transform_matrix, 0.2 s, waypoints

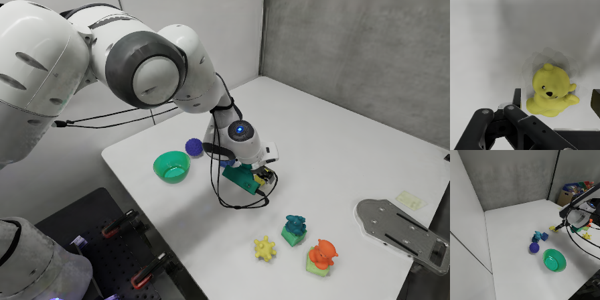R 662 -62 54, 39 4 -92, -7 100 1, 77. Camera 169 -393 737, 50 54 -68, 72 -70 -2
matrix: -0.916 -0.073 0.394 0.662 -0.062 0.997 0.039 -0.062 -0.395 0.012 -0.918 0.054; gripper: 0.077

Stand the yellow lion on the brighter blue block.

matrix: -0.916 -0.067 0.395 0.663 -0.059 0.998 0.033 -0.061 -0.397 0.007 -0.918 0.051; gripper: 0.078
